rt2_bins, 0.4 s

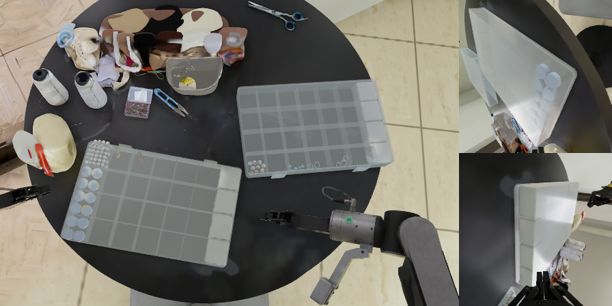R 260 -129 88, 23 85 -47, 6 47 88, 0. L 314 309 92, 40 -73 -56, -2 60 -80, 0. Camera 151 0 857, 30 -8 -95, -2 -100 7

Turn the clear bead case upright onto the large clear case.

0 123 136 119 110 110 153 255 125 128 121 117 116 124 255
